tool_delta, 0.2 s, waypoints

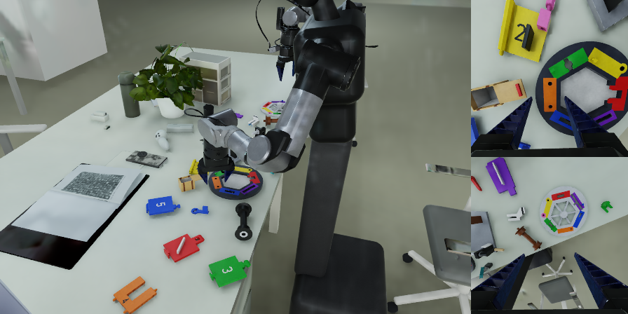R 253 616 1692, -7 100 1, 67 4 74, 103. L -75 808 1091, -5 97 25, 98 0 21, 69. Camera 834, 0 54 84, 100 0 0

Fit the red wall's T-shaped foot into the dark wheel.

R500500500 L501501506500501500499
